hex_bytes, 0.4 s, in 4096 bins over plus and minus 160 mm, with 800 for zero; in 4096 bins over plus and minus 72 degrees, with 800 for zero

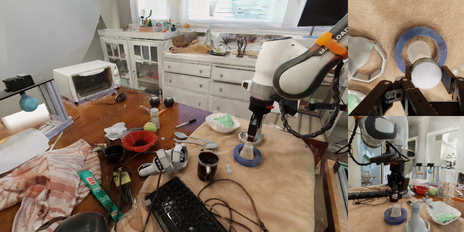R 294 416 540, 0 100 0, -53 0 -85, 43. Camera 528, -1 51 86, 100 1 0

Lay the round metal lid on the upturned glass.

80D8129428177FB7FEF72
